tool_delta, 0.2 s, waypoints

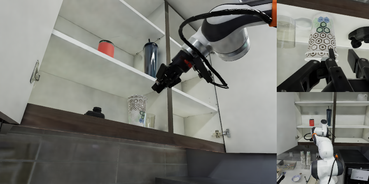R 64 -256 554, -64 59 50, -60 3 -80, 28. Camera 542, -2 -40 92, 100 -4 0

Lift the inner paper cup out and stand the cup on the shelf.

R461504522502496497499
